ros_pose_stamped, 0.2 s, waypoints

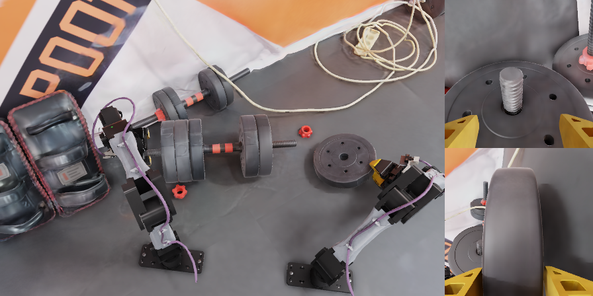R 364 -395 83, 64 72 -27, -6 -31 -95, 43. L 300 355 159, 44 -19 -87, 89 20 41, 62. Camera -361 20 1265, 53 7 -84, 13 -99 0
right_pose: {position: {x: 0.3638, y: -0.3946, z: 0.0831}, orientation: {x: -0.765, y: 0.223, z: -0.261, w: 0.546}}
right_gripper: {position: 0.0428}
left_pose: {position: {x: 0.2999, y: 0.3553, z: 0.1591}, orientation: {x: 0.627, y: 0.738, z: 0.072, w: 0.240}}
left_gripper: {position: 0.0617}

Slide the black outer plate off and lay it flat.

right_pose: {position: {x: 0.3584, y: -0.3831, z: 0.0644}, orientation: {x: -0.738, y: 0.244, z: -0.230, w: 0.585}}
right_gripper: {position: 0.0000}
left_pose: {position: {x: 0.2936, y: 0.3576, z: 0.1572}, orientation: {x: 0.632, y: 0.741, z: 0.068, w: 0.219}}
left_gripper: {position: 0.0625}
